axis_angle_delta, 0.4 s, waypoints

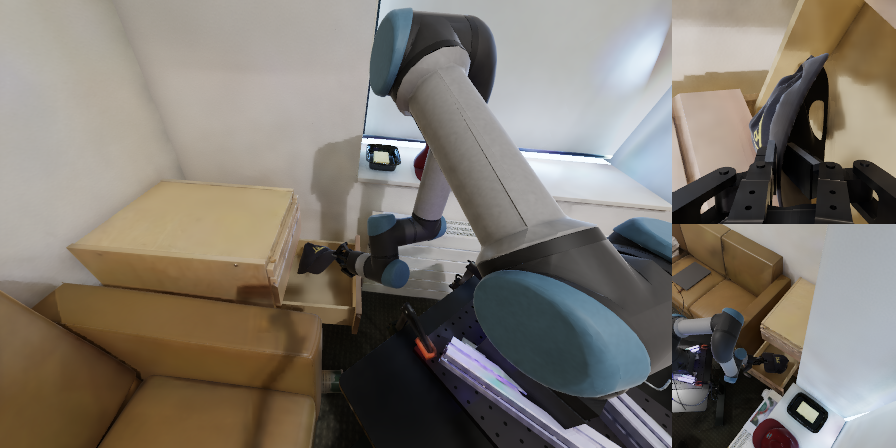R 532 62 -132, 85 6 -53, -53 -4 -85, 8. Camera 73 411 500, 62 -45 -64, -55 -83 5

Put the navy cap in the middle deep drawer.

position: -1.4 0.7 -4.1; rotation: 0.26 -0.97 0.03 1.5; gripper: 0.0
